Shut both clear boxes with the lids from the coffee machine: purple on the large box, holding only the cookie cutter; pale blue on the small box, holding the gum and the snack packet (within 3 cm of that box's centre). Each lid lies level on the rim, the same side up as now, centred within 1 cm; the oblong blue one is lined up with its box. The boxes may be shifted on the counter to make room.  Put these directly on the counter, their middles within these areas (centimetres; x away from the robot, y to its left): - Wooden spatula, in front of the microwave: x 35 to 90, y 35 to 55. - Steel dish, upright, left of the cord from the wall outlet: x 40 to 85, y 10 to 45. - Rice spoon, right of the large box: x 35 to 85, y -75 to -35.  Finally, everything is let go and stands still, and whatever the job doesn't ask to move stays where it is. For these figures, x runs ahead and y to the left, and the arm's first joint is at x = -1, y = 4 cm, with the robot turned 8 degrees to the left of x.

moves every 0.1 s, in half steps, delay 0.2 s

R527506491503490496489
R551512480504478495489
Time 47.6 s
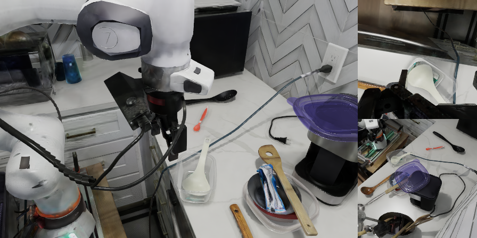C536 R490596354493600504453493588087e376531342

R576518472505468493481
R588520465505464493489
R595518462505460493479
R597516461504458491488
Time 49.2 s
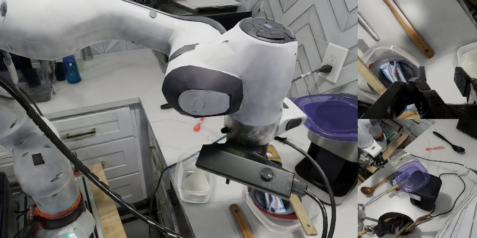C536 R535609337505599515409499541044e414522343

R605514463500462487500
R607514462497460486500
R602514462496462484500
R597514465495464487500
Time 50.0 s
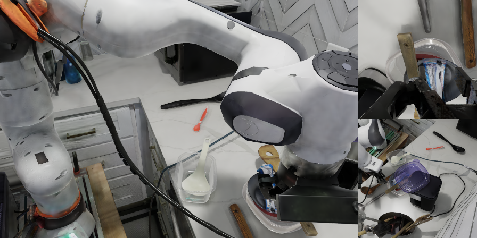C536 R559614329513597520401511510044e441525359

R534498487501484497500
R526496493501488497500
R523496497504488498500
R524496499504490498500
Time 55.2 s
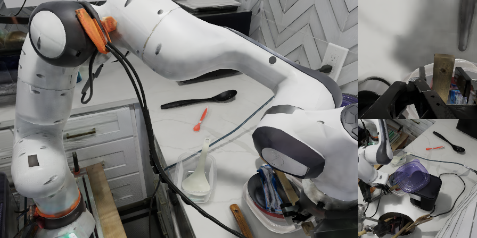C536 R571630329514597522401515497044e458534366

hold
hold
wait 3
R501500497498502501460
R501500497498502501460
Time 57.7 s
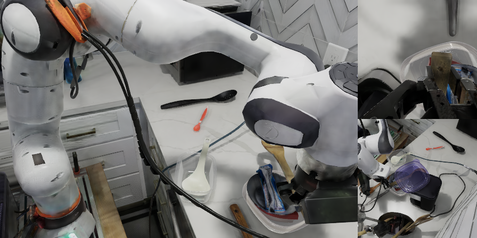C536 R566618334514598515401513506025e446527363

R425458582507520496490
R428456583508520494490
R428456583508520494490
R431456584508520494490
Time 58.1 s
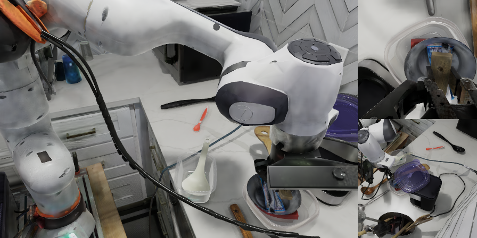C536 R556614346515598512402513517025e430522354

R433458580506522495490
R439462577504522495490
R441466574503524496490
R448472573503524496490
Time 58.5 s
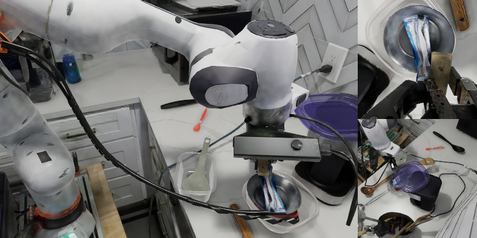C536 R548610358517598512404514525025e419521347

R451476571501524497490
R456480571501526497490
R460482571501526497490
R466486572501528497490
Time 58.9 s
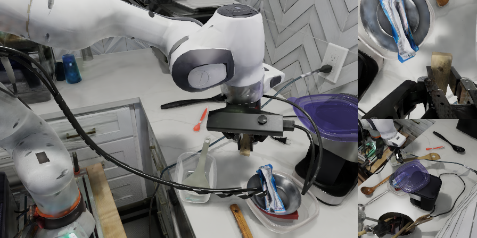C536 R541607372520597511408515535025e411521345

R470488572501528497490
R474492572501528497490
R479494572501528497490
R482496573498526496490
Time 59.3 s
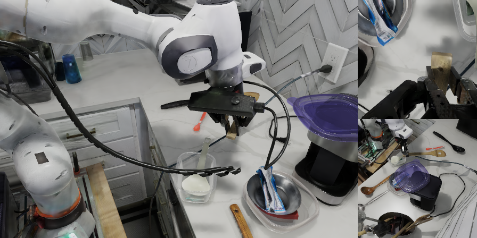C536 R535606387523597508414516548025e408521346

R486498573498526496490
R489500574499526498490
R493502573499526498490
R498506573497528499490
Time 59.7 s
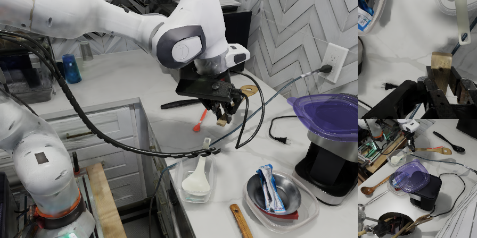C536 R532606400525597506419517556025e407521348

R501510576497528499490
R506514580497528499490
R511514582497526499490
R515514585496526502490
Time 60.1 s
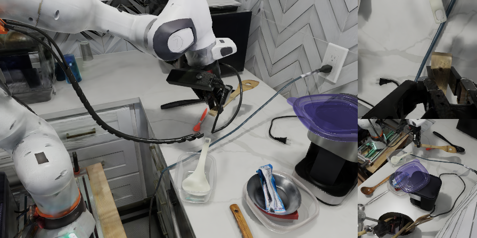C536 R528607412528596504427518566025e408521352

R518514586496526502490
R519516587496524502490
R520520589496522502490
R518524590497516504490
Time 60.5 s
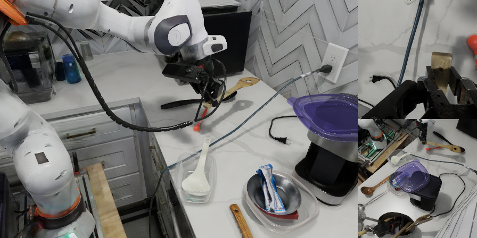C536 R526609426529596501435519573025e411520358

R519526592497512504490
R519528592497508504490
R520530594497508504490
R521534593497506504490
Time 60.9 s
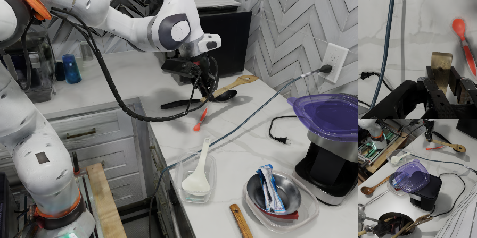C536 R525612439530595499439520576025e417520364

R522536594497506504490
R524540593497506504490
R524542593497506504490
R524544593497506504490
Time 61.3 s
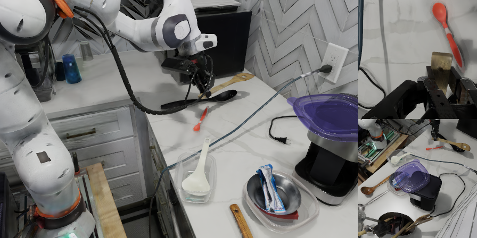C536 R524617454530595499440520577025e424522372

R524546593497506504490
R524548593497506504490
R525548595497506504490
R525548595497506504490
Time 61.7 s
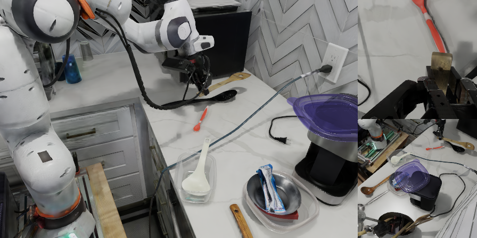C536 R524622465530595499440520578025e430524379

R522550594496506505490
R522550594496506505490
R523550592496508505490
R522550590494508505490
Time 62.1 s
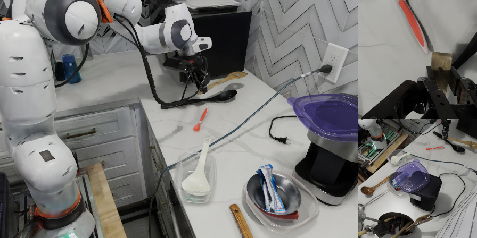C536 R524627479531595500440519578025e437529387

R521552588494508505490
R520552582494508505490
R522552572493508504490
R522546559493508504490
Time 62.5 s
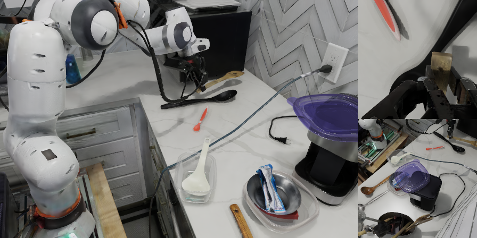C536 R524633493531595500441519578025e442534396

R522548538493508504490
R521546523494508505490
R522544511492506506490
R521540505493506504490
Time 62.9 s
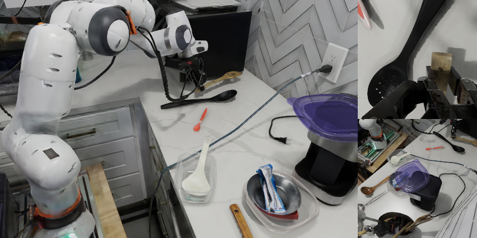C536 R524638501531595500442519579025e446540402

R519532501493506504490
R517532498493506504490
R516532496493506504490
R518534495493506504490
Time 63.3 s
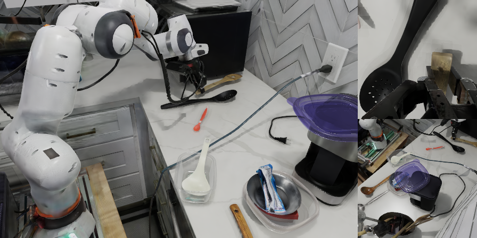C536 R524641502530595499442519579025e447542404

R518530495495506503490
R518528495495506503490
R518526495495504503490
R518522495495504503518
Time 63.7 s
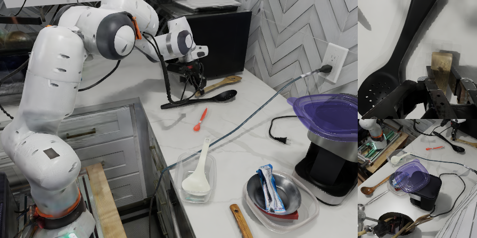C536 R524643502530595498442520579025e448543405

R518520495495504503518
R519518497497504504518
R518518495497504504510
R518520495497504504500
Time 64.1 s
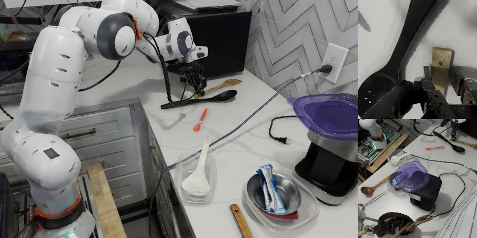C536 R524644502530595498442520579041e448543405

R516520496496504505500
R512516496497504504500
R504510495
R500510496
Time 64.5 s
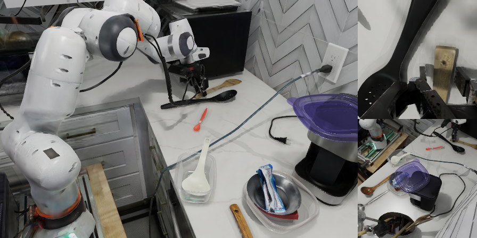C536 R527645502530595497443520580043e449544406

R495510496
R493510495
R493510495
R493510495
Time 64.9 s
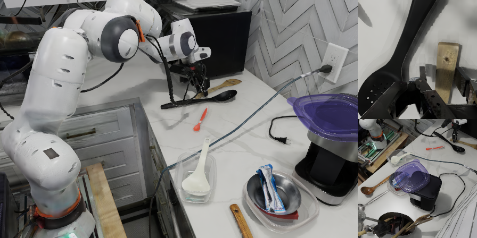C536 R527645502530595497443520580043e449545407

R493510495
R493510495
R493510495
R493510495
R493510495
R493510495
R493510495
R493486490
R493464486
R490452469503514505500
R490440455509526504500
R488440434513538504500
R486442417518546504500
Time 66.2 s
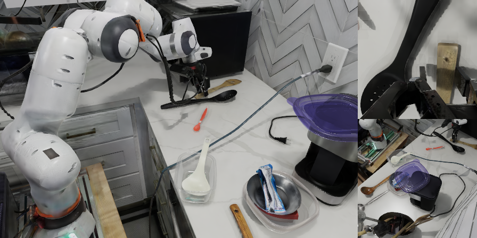C536 R528643500528596496448519583043e449544405

R478450401518550504500
R472456395520552503500
R470458396522552502500
R469460397523552501500
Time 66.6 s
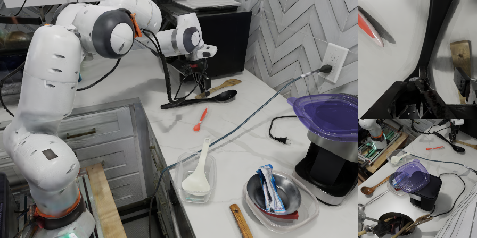C536 R529638490524597496469511594043e447539400

R469460397523552501500
R470460396523552501500
R469460397523552501500
R469462399523552501500
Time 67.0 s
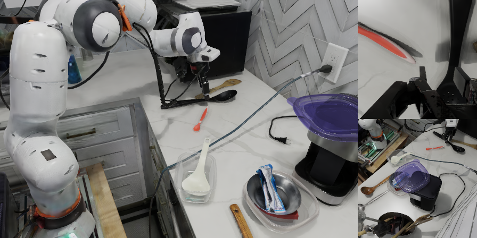C536 R528635478521598498496503600043e442532392

R469462399524552503500
R469462401522552504500
R470462400522554504500
R470462403520554503500
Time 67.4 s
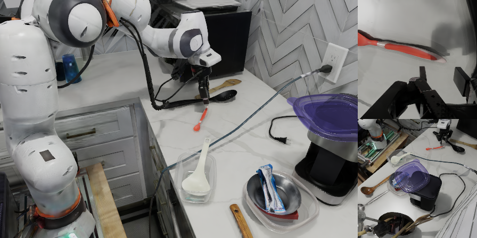C536 R528631463518598501526494596043e437527383

R470464403520554503500
R471466405520554503500
R470466403520554503500
R471466402520554503500
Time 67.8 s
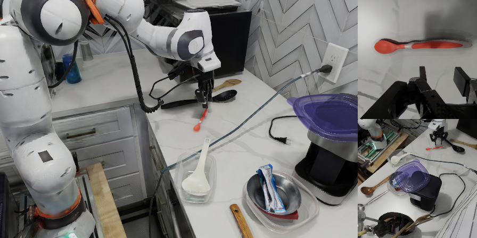C536 R527628452515599503548490587043e432524376

R470464400521554505500
R469464399521554505500
R469464397518552504500
R466464396518552504500
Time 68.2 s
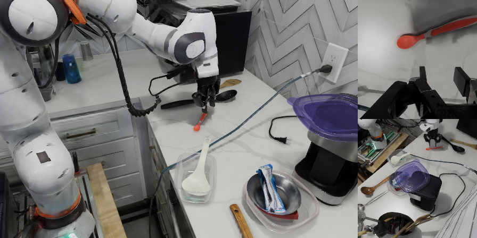C536 R527625439513599507570486570043e426522369

R464466401515552508500
R463466409515552508500
R464468415515554510500
R465470419515554510500
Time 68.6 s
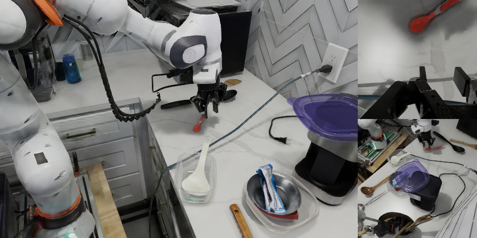C536 R526621424511599510588486545043e420520363

R465472421513556511500
R467472420513556511500
R468472417513556511500
R468472417513554511500
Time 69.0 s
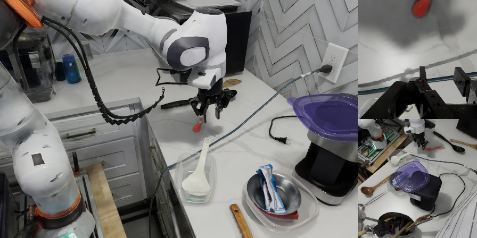C536 R525619412508599512598490519043e415520359

R467472420512552510500
R467474429511548508500
R469476442512540505500
R469480453512534505500
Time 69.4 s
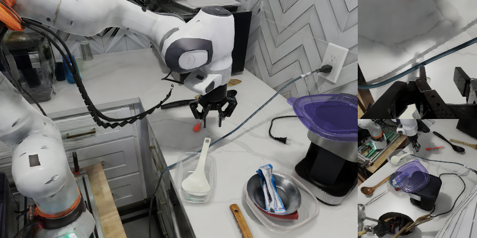C536 R525616402505599514600495496043e412520356

R471484461509528504500
R472486467508524503500
R473486474508520503500
R473488483507516501500
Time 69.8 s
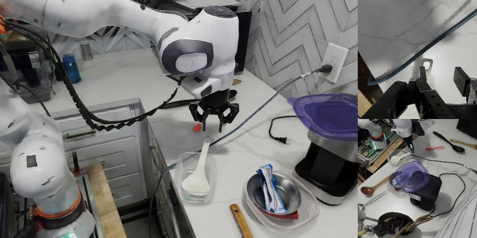C536 R524615395504599516598499481043e409520355

R473488483505514502500
R475488482505514502500
R475488482507514501500
R476488483506512499500
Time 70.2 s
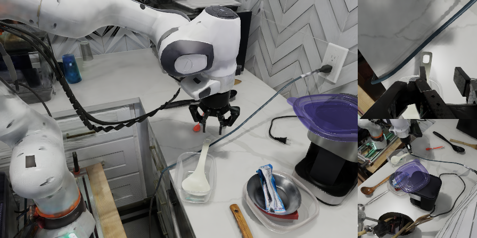C536 R524614393504599516597501475043e408520355

R476488485506512499500
R475488491506508499500
R475490495506506499500
R476490497504504498500
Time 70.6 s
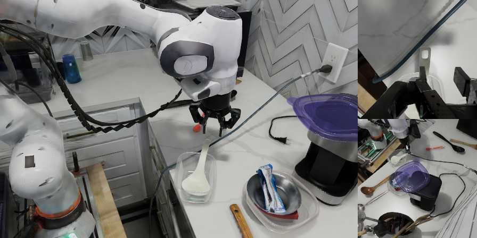C536 R524614391504598517596501471043e408520354

R476492497504504498500
R476492497504504498500
R478492498
R483492498
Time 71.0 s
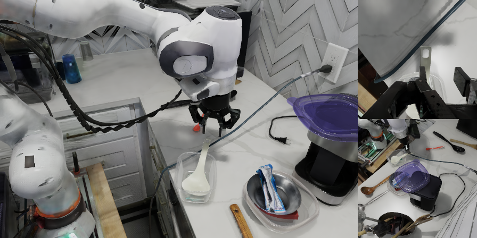C536 R523613390504598517595502470043e407520354

R490494498
R496498500
hold
R505504502
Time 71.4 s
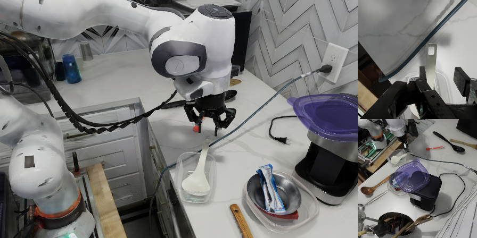C536 R520612390505598519595501469043e403521352

R508504503
R508502503
R508502503
R508502503
R508502503
R507502501
R509500500
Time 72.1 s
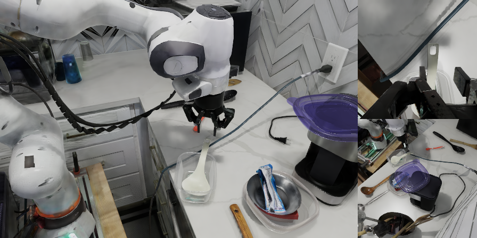C536 R520612390504598519595502469043e403521352

R509498500
R507496501
R505498502
hold
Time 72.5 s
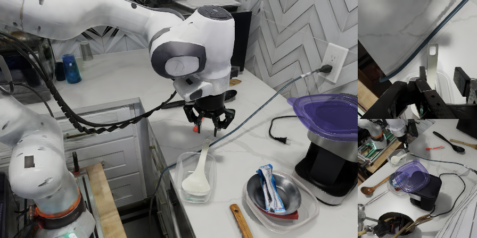C536 R520613390504598519595502469043e404521353

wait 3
R497518504
R497536506
R494554510
R489564510500502500500
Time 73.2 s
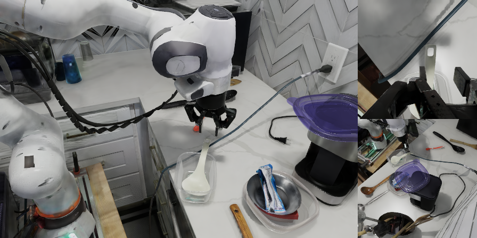C536 R521613391505598519595501469043e405521353

R489552508
R488546506
R489538506
R489534506
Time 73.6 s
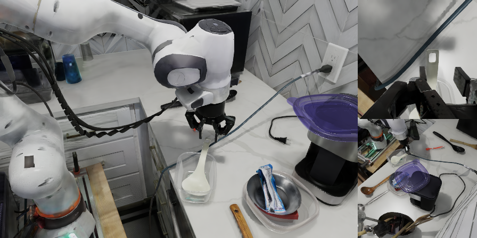C536 R521621392505598518595501468043e407520354

R489532506
R489526506
R489524506
R490522507
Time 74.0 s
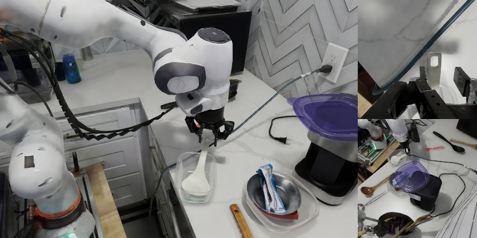C536 R521625392505598518594501467043e409520355

R490524507
R490522507
R489520506
R489514506
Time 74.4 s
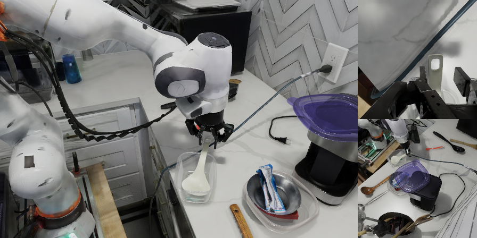C536 R521628393505598518594501467043e410520356

R488510504
R488506504
R487506505
R487506505
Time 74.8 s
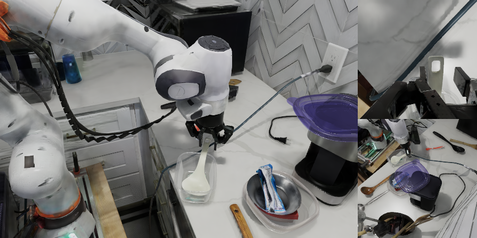C536 R521629393505598518594501467043e411520356

R487506505
R488504504
R490500503
R494496501
R495494498
R496494497
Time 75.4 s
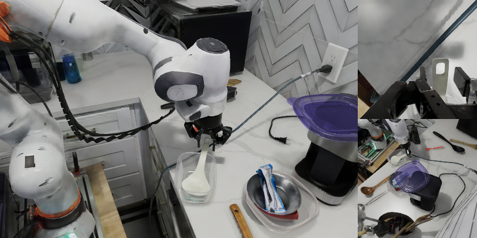C536 R520630394505598518595502468043e410520356

R498496496
hold
hold
hold
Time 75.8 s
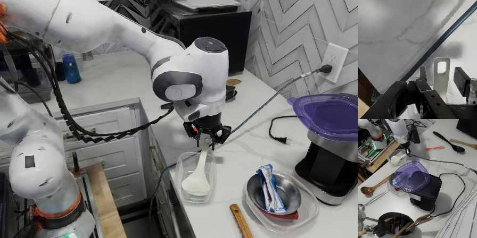C536 R520629393505598519595501468043e410520355

hold
hold
R501500502500500500460
R501500502500500500460
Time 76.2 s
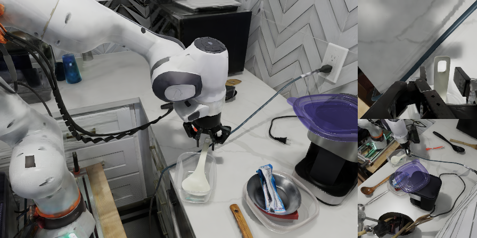C536 R520629394505598519595501468043e409520355

R502500499500500500461
R502500499500500500470
R502500499500500500480
R502500499500500500480
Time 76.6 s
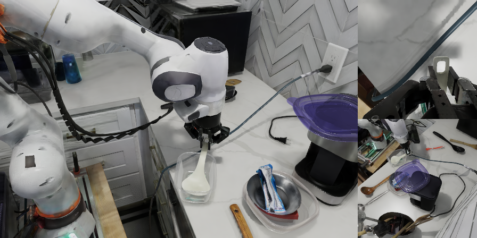C536 R520629394505598519595501468020e409520355

R502500499500500500480
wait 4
R501474502
R501450502
R500424500
R496408497
R490402481
R485406463
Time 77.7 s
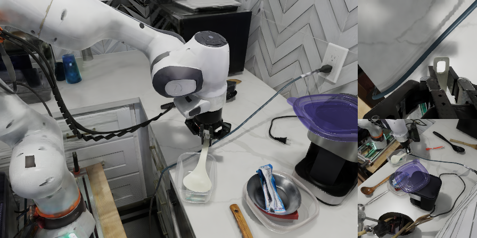C536 R521623394506598520595501469019e407520354

R485424436495502503490
R488440416492500502490
R501464402492496502490
R513482396489494501490
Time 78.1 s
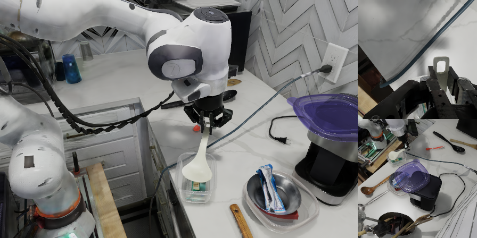C536 R520611389506597522595501469019e402521352

R525496397485482501490
R533506399478472500490
R541512402475466500490
R548516402473464500490
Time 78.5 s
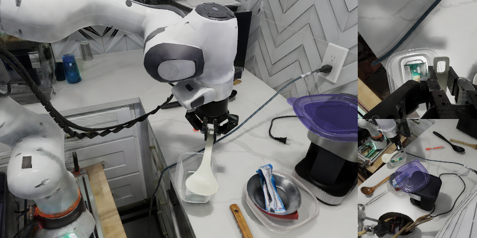C536 R522609375507598519597497476019e401521351

R553520402476466501490
R557520402476468501490
R560520403478470500490
R564522403477472499490
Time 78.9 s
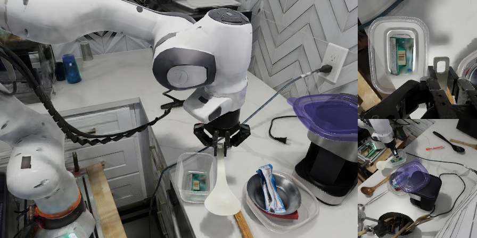C536 R527612363506599512600494493019e406521351

R564522403477472499490
R564522403477472499490
R564522403477472499490
R563522401477472499490
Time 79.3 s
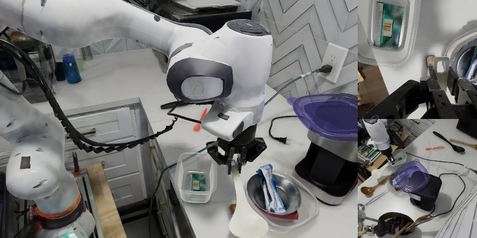C536 R534615351507600506599492508019e413520353

R566522402477470499490
R566524402477470499490
R567524404477468499490
R568526406474468498490
